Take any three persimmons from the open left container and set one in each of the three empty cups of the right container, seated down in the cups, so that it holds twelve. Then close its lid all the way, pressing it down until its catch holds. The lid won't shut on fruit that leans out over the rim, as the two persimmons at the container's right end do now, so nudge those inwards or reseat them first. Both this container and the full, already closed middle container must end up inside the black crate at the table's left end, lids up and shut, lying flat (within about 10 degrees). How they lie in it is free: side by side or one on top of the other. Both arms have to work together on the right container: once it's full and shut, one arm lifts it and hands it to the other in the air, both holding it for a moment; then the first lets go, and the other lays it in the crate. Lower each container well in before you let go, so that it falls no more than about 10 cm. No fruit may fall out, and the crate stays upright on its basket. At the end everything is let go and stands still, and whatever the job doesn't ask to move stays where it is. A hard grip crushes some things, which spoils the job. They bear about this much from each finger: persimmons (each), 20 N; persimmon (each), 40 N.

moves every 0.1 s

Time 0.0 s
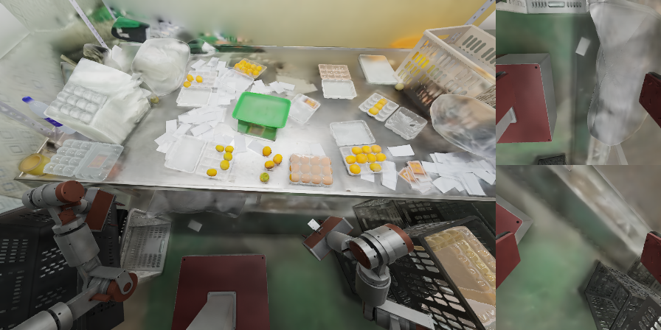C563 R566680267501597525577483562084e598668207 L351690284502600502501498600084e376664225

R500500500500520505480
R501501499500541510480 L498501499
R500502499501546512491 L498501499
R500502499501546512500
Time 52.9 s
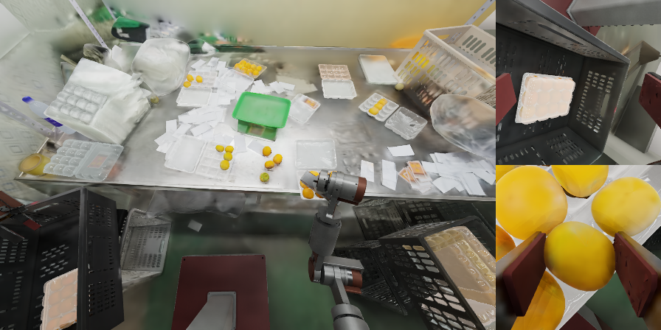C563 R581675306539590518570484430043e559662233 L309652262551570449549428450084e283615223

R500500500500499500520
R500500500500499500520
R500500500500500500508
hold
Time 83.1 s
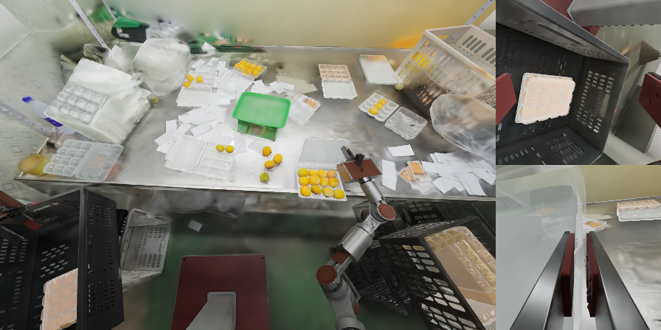C563 R611659355478504598597512521006e568666225 L309652262551570449549428450084e283615223

R501494474500498494500e500512484
R498492460500498490500e499517474
R496494468500498492508e498514478
R497499485500499497500e500506490
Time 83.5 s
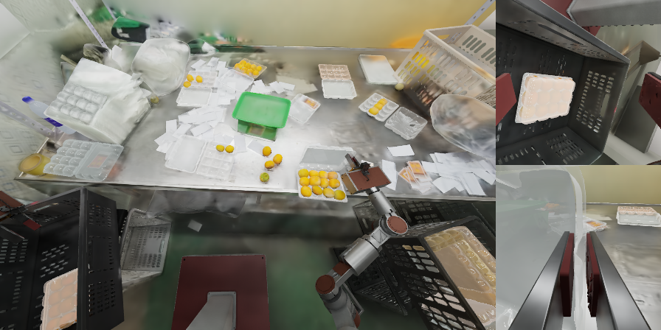C563 R611655343477506597597501523007e568670218 L309652262551570449549428450084e283615223

R499501497
hold
hold
hold
R500503487500501496500e498506490
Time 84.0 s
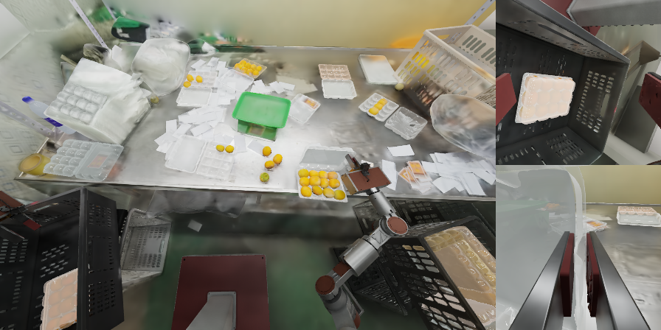C563 R611655342477506597597500523006e568671216 L309652262551570449549428450084e283615223

R500508464499502491500e493517471
R498511459499501490500e492518466
R498507479499500495500e495509482
R499502495
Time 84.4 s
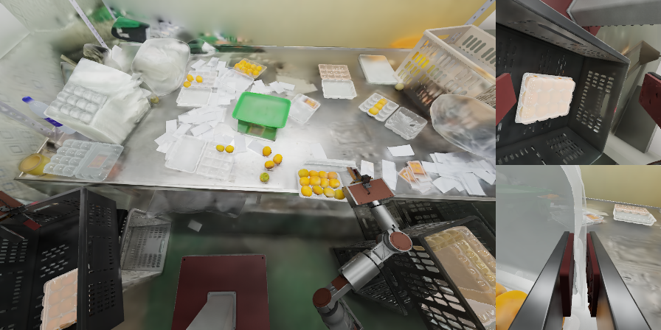C563 R610658330479509597597490522007e566676208 L309652262551570449549428450084e283615223

hold
hold
hold
R500498496499501500524
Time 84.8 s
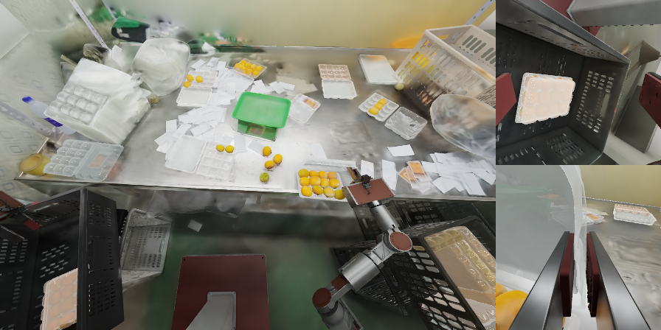C563 R610658330479510597597491522014e566676207 L309652262551570449549428450084e283615223

R500495492497503500524
R502484478493505501509
R504475464489507502500
R502463471488508501500
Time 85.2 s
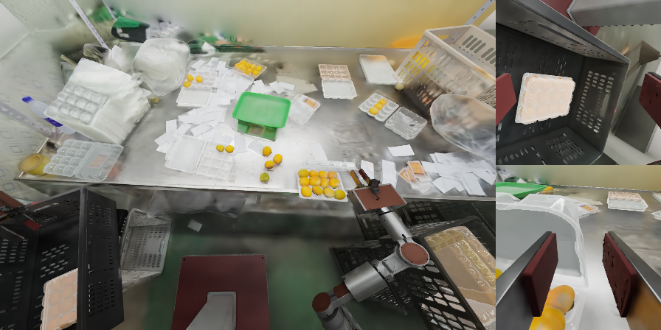C563 R611650320487521597599498514030e566677205 L309652262551570449549428450084e283615223

R499453482488508500500
R498469492494505499500
R501491498
hold
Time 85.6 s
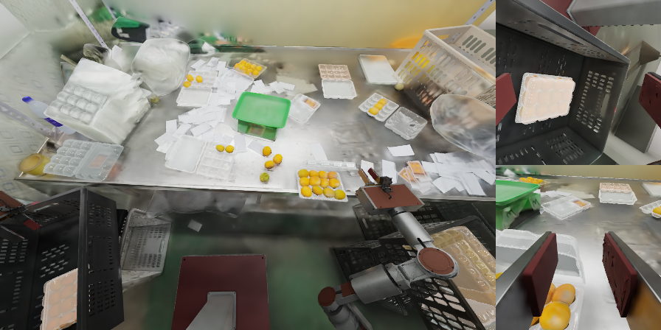C563 R611640317492529595600498509030e570675209 L309652262551570449549428450084e283615223

hold
hold
R492500513498500501500e497496510
R474499541494500504500e490486532
R460493559491501504500e485476547
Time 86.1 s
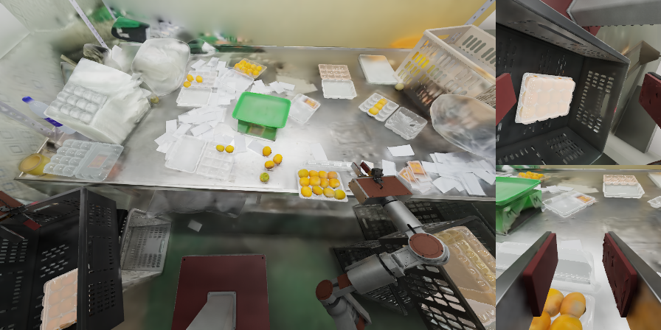C563 R604640327492535593600502508030e568672215 L309652262551570449549428450084e283615223

R466489547493501502500e487478539
R485492520e494489518
R497498504
hold
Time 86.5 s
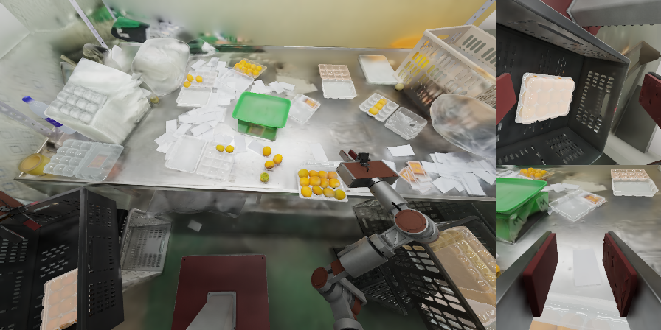C563 R596638336492538592600503508030e564668223 L309652262551570449549428450084e283615223

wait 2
R498508496e497505493
R491528483e489518473
R484550466500499500500e479531450
R481561452e473534432
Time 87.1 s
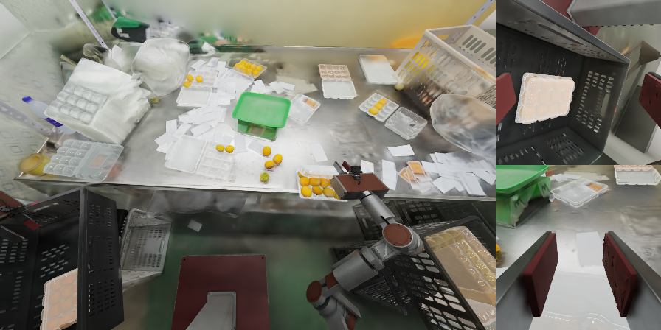C563 R593652326492538592600503508030e559675210 L309652262551570449549428450084e283615223

R484560445e472529427
R489548448499501500500e476520435
R494530464e484511456
R498512485e494504482
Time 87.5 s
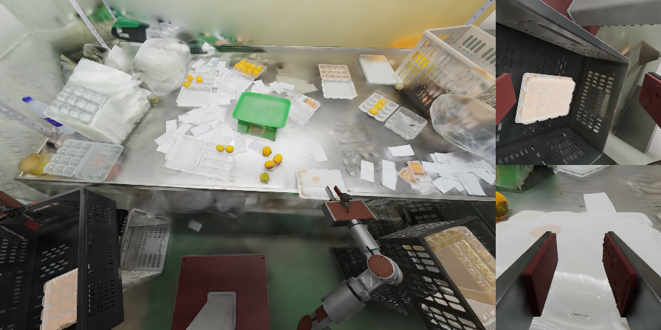C563 R589668309492539592600503507030e551683187 L309652262551570449549428450084e283615223

R499503497
hold
hold
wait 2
R498485483506499501540
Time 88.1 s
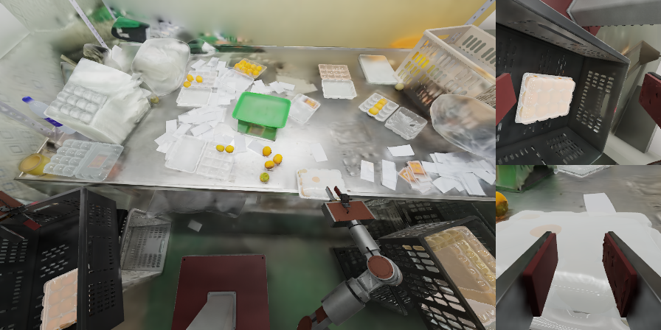C563 R589667307492537593600503508039e551684185 L309652262551570449549428450084e283615223

R496471466512498501540
R496469459513497501535
R495469459513497501514
R497483476505503523505
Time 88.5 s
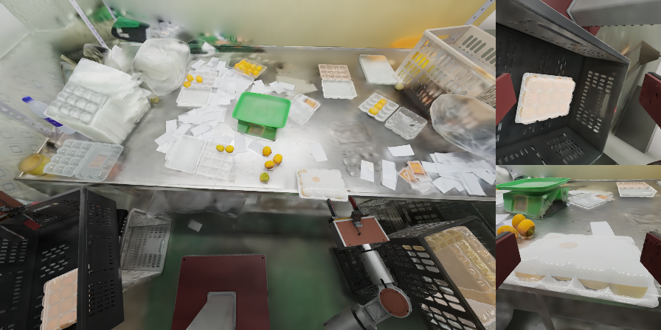C563 R588654292488520597599510510083e548685172 L309652262551570449549428450084e283615223

R499497493497509545500
R500499500495510549500e481496519
R499499501495510549500e485496517
R500500500495510549500
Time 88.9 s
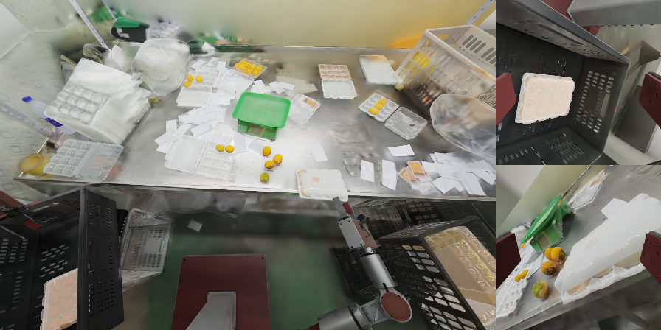C563 R588654291488519597566574494083e540683179 L309652262551570449549428450084e283615223

R499500500495510549500
R500499501495510549500
R500499501495509549500e492496514
R499499501497505528500e500500501
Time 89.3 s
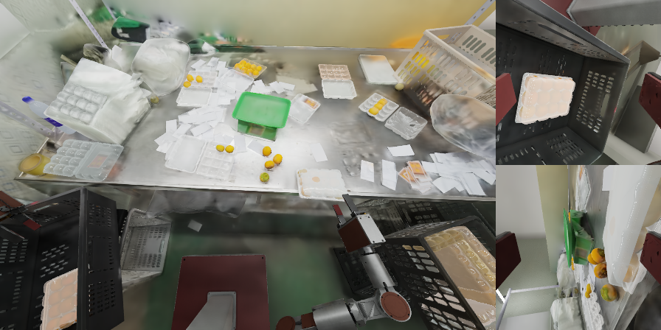C563 R587654291487519597501598481083e533680187 L309652262551570449549428450084e283615223

R500500500499501505500
hold
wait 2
R501502500e500501496
R504506502499503500500e504503489
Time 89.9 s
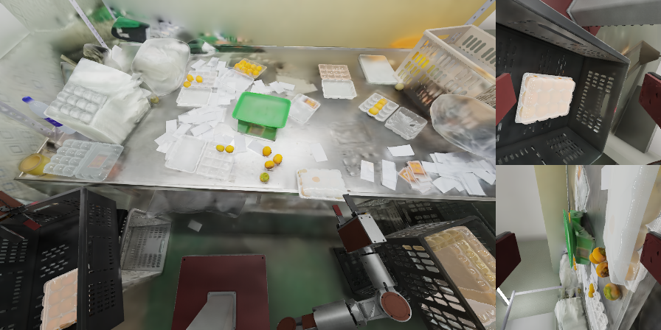C563 R588654291488519597499598480083e534681185 L309652262551570449549428450084e283615223

R507511505497506500500e507505479
R508516507495507499500e513507471
R507519506495508498500e517507463
R503521505496509498500e518506456
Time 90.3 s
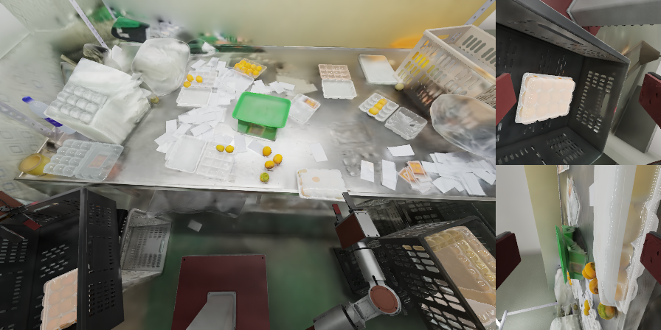C563 R591660294498524597497597476084e538683175 L309652262551570449549428450084e283615223

R498523503497508498500e519504453
R492523500499506497500e520501452
R487522497500504497500e519499453
R483521495500503498500e518496458
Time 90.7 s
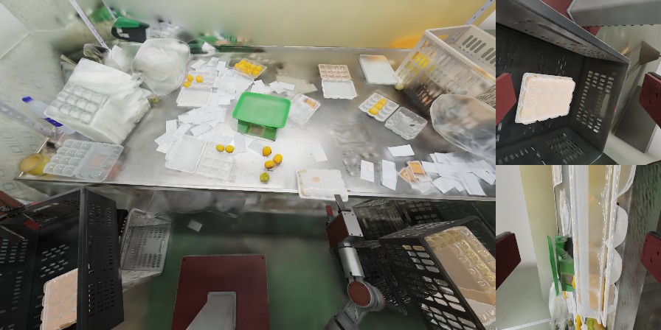C563 R587670294509526596497597475084e547684154 L309652262551570449549428450084e283615223

R482517494501502498500e516495464
R484513493e513495471
R490508495e507497483
R496503498e503499493
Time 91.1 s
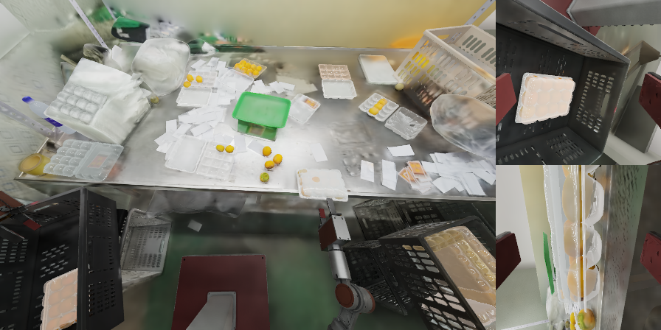C563 R582674292511525596498597475084e552683145 L309652262551570449549428450084e283615223

hold
hold
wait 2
R503505517e504504515
R507513548e507509545
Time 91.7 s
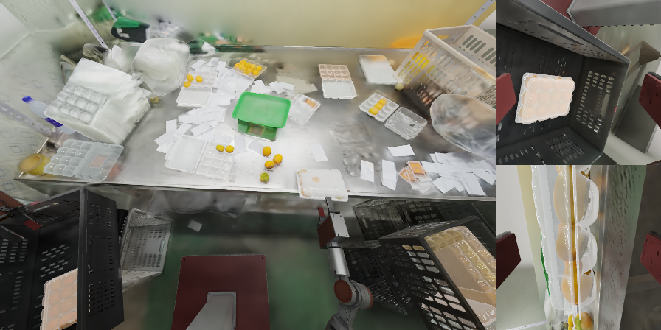C563 R583677297511526596498597474084e553684148 L309652262551570449549428450084e283615223

R506511555e506509553
R502502530e503504528
R500499507
hold
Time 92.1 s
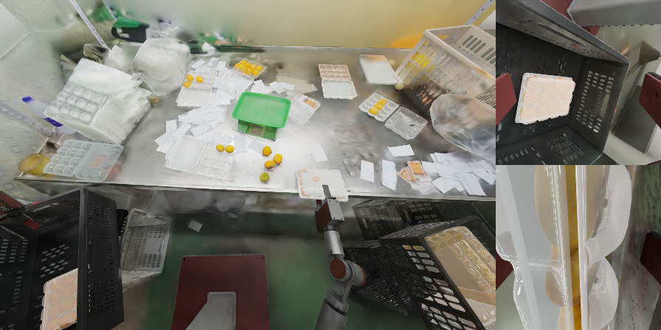C563 R583679308511525596498597475084e554685160 L309652262551570449549428450084e283615223

hold
hold
R500499500501500500460
R500500500501500500460
R500500500500500500460
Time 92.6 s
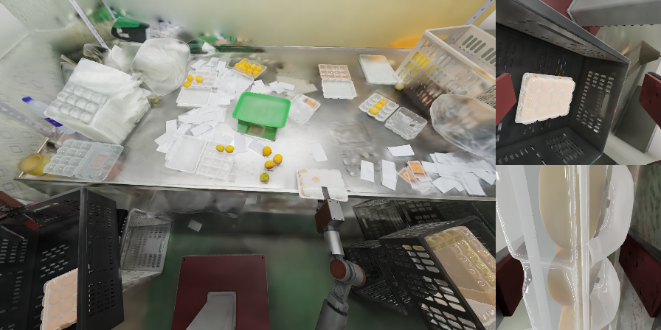C563 R583678308511524596498597476053e555685159 L309652262551570449549428450084e283615223

R500500500500500500460
R500500500500500500460
R500500500500500500460
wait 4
R500487499507500499490
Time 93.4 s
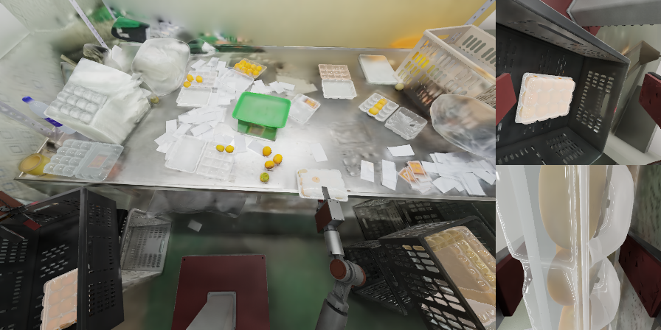C563 R583678308511523597498597477053e555685159 L309652262551570449549428450084e283615223

R500475497514500499490
R494465497514499500490
R486463498510497500490
R479460501507496500490
